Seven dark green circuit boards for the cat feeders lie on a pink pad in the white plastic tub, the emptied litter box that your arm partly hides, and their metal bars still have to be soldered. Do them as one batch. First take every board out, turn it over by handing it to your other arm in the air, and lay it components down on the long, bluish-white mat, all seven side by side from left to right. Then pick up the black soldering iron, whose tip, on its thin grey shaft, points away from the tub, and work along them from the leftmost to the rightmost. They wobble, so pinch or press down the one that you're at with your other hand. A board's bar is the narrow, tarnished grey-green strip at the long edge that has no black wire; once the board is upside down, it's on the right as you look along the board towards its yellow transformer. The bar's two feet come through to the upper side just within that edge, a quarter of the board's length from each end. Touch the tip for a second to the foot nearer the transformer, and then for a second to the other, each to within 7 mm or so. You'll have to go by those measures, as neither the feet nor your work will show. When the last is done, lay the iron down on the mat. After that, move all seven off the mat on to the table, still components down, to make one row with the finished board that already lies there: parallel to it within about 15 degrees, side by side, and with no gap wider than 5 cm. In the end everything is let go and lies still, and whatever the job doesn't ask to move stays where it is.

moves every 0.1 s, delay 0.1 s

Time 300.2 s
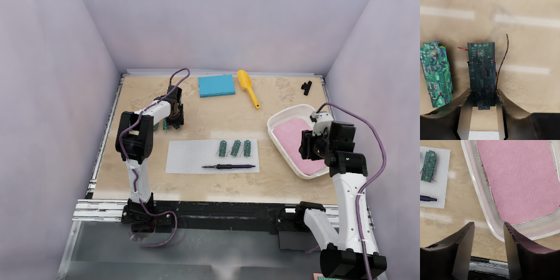C561 R583694346490572569599501514039 L455740403497591541600502503029

L500498501
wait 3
L500503500
L500506499
L500508499499500500490
L499510498
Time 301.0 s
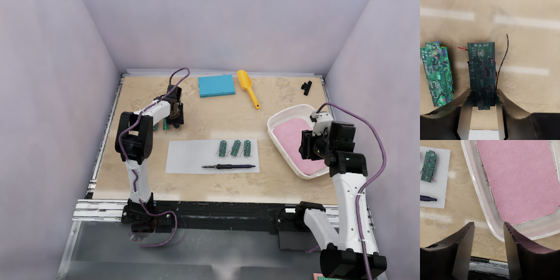C561 R583694346490572569599501514039 L455740403497591542600501503028

L499510498
L499510497
L500510497497500500519
L500510496497500500519
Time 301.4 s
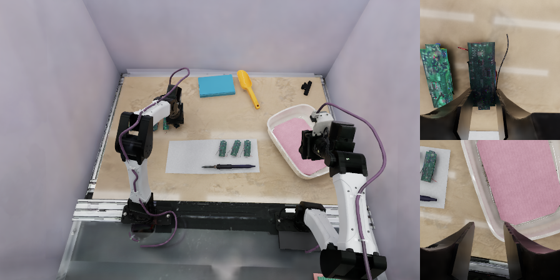C561 R583694346490572569599501514039 L455740404498590543600501503029

L500510496497500500517
L500510496
L499510496
L499510496
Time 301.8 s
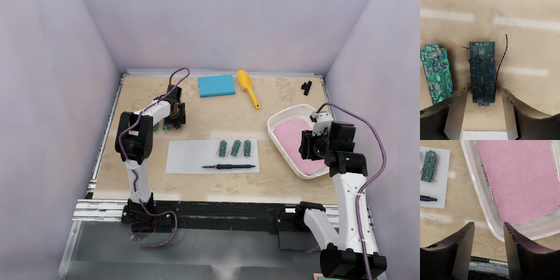C561 R583694346490572569599501514039 L455740403498591542600501503046

L499510496
L499509497
L499506497
L499497500501500500500
L500490501503500500500
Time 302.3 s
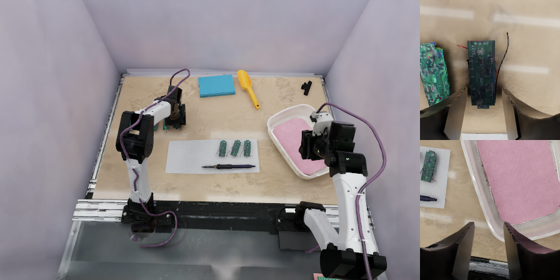C561 R583694346490572569599501514039 L455742403498591541600501503046

L500481503505500499500
L500471505508500499500
L500461501506499499509
L501451499504498500509
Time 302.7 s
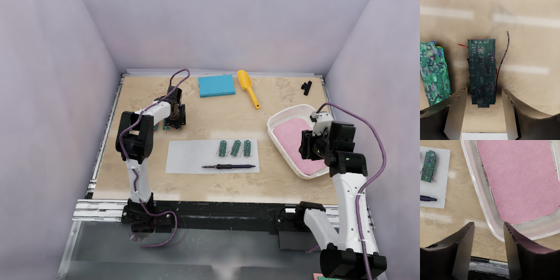C561 R583694346490572569599501514039 L455740403498591542600501503048

L517448491504498499506
L533449486505499499500
L552458477506501498500
L565466470506503498500
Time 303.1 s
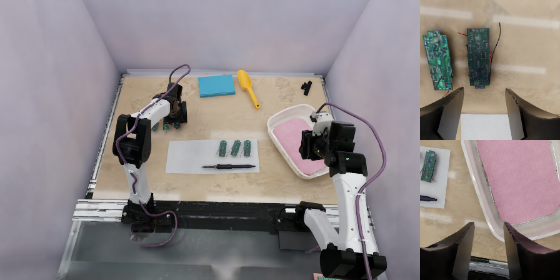C561 R583694346490572569599501514039 L459732400499591542600500503054

L567475465504503499500
L561483461502502500500
L557487459501501501500
L555487459502501500500
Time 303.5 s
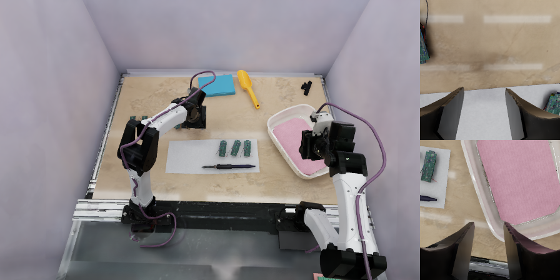C561 R583694346490572569599501514039 L484728387505590543600498493054

L557486461503502500500
L559485463503502499500
L555488471504502498500
L554493479505502497500
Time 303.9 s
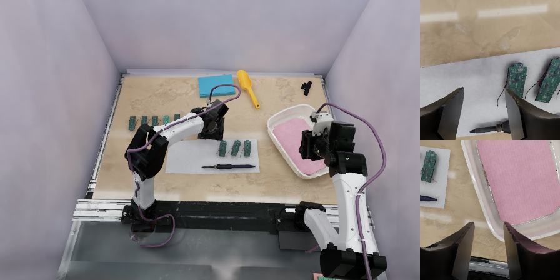C561 R583694346490572569599501514039 L501728375509590542599497485054

L537506490505501498500
L523515498505500499500
L510513504505499500500
L502511504504498501500
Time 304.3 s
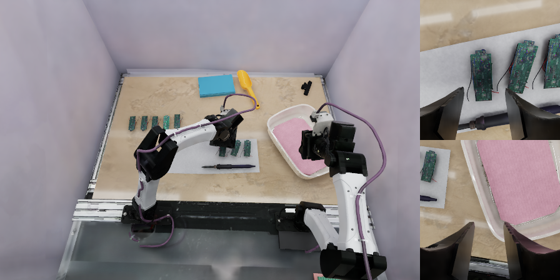C561 R583694346490572569599501514039 L511731369512590542598496481054

L500506502503498501500
L501502503503498501500
L501498503504498500500
L501497503504498500500
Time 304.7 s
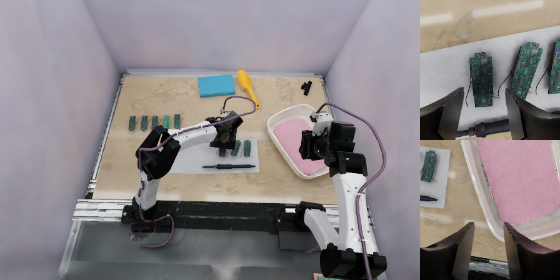C561 R583694346490572569599501514039 L511734369512590542598496481054

L501497503503498500500
L501496503503498501500
L502496503503498500500
L502496502
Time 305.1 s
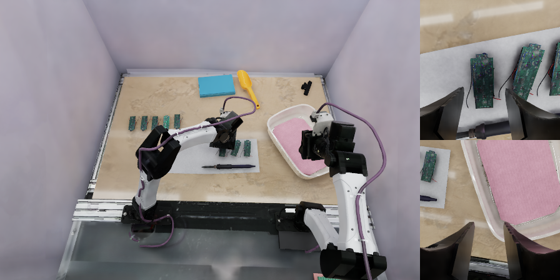C561 R583694346490572569599501514039 L511735369510590543598497482054

L503496502
L502496501
L502497501
L502497501
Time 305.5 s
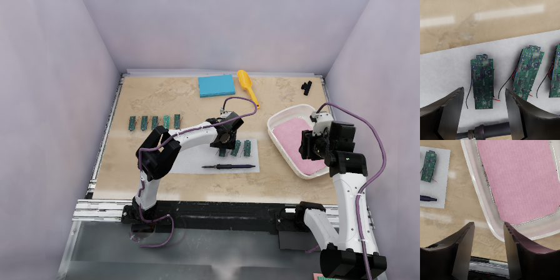C561 R583694346490572569599501514039 L511734370510589544598498483054

L502497501
L502497501
L502497501
L502497501
L502497501
L502497501
L502497501
L501497501
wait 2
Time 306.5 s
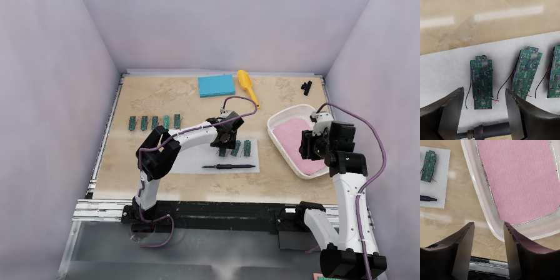C561 R583694346490572569599501514039 L512734370510589545598497483054

hold
L499506499499501502500
L498512498498501503500
L497518497497501504500
L496524495496501505500
L496525495496501506500
L496524495496501505500
L497519496497501504500
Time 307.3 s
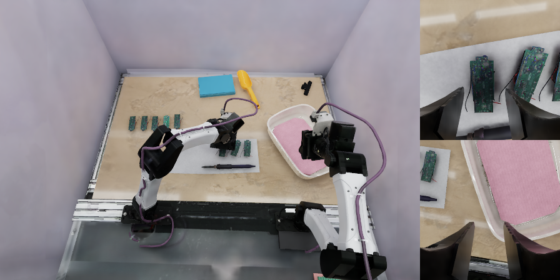C561 R583694346490572569599501514039 L511738369508590542598500483054

L497515497498501504500
L497513498498501503500
L497512498498501503500
L497511498498500503500
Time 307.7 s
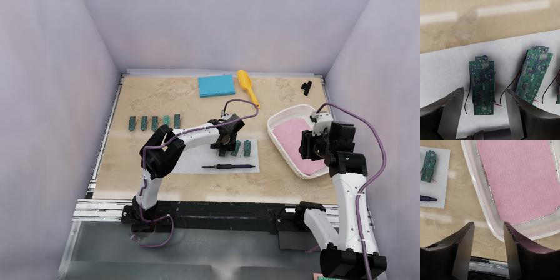C561 R583694346490572569599501514039 L511739369507590542598500483054

L497511498498500503500
L497511498498500503500
L497510498498501503500
L497506498
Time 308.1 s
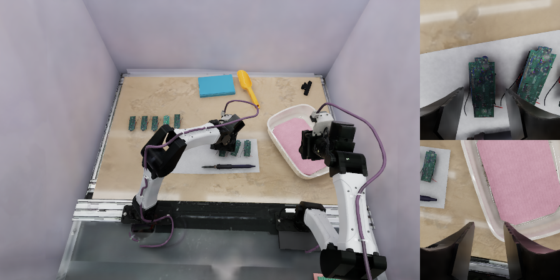C561 R583694346490572569599501514039 L511741369506591541598501483054

L498502499
L498501499
L498501499
L498501499
hold
L498501499
L498501499
hold
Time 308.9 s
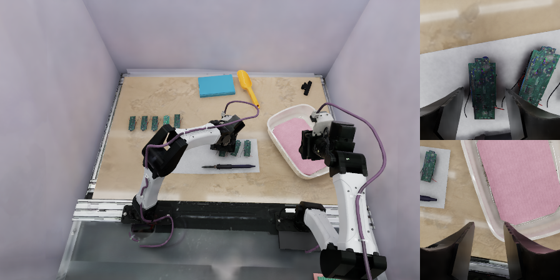C561 R583694346490572569599501514039 L511741369506591541598502482054

L499501499
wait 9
L499501499500499500460
L499501499500499500460
L499501499500499500470
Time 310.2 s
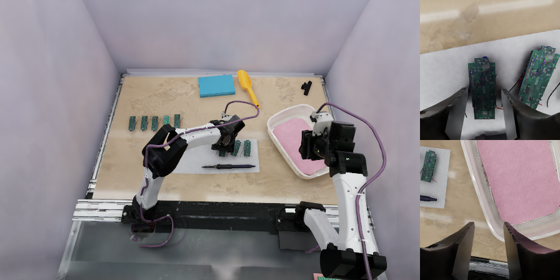C561 R583694346490572569599501514039 L511741369506591540598502482028

L499501500500499500487
L499501500500499500487
L499501500500499500487
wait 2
L496497497499499501490
L494494495498499502490
L493480495498499502490
L493465496498498502490
L483456513500497500490
